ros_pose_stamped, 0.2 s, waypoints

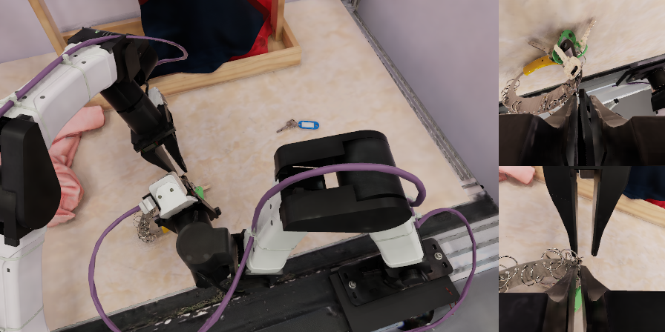R 245 21 94, 99 11 -4, 12 -95 30, 6. L 283 23 105, -31 -33 -89, 8 -94 32, 16. Camera -118 3 724, 50 -15 -85, -30 -95 -1
right_pose: {position: {x: 0.2447, y: 0.0211, z: 0.0941}, orientation: {x: 0.706, y: 0.151, z: 0.689, w: 0.066}}
right_gripper: {position: 0.0060}
left_pose: {position: {x: 0.2825, y: 0.0230, z: 0.1047}, orientation: {x: 0.972, y: 0.015, z: -0.164, w: 0.167}}
left_gripper: {position: 0.0161}

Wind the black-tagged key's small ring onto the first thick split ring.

right_pose: {position: {x: 0.2448, y: 0.0193, z: 0.0932}, orientation: {x: 0.707, y: 0.147, z: 0.688, w: 0.072}}
right_gripper: {position: 0.0000}
left_pose: {position: {x: 0.2836, y: 0.0251, z: 0.1036}, orientation: {x: 0.973, y: 0.016, z: -0.162, w: 0.164}}
left_gripper: {position: 0.0158}
